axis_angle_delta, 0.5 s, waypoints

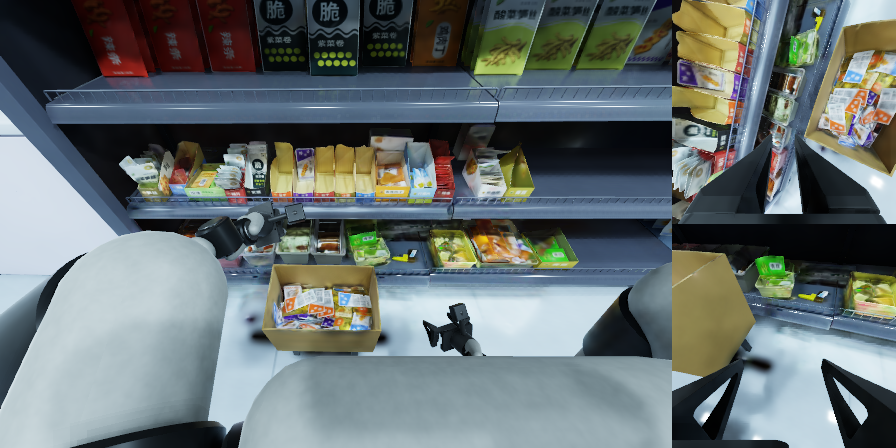R 421 -254 -187, 81 30 -50, 31 -95 -6, 90. L 552 221 112, 61 -27 -75, -79 -26 -55, 25. Base. Camera 66 62 625, 70 1 -72, 1 -100 -1

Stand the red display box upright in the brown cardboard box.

right position: 0.0 0.0 0.0; rotation: 0.37 0.92 0.16 0.3; gripper: 8.9
left rotation: -0.18 0.29 0.94 0.7; gripper: 2.6
base: 2.3 -0.9 0.0
